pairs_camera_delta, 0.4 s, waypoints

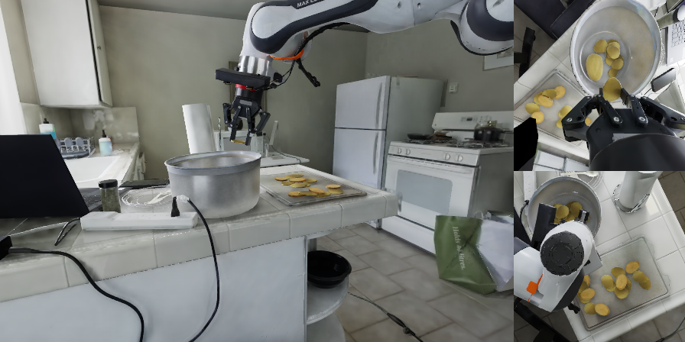R -47 -90 754, -21 95 24, -91 -28 30, 45. Camera 243, -3 -98 -21

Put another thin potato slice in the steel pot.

position x=-56 y=+21 z=-33 rotation rx=+1.3 ry=+8.6 rz=+3.8 grip=-10
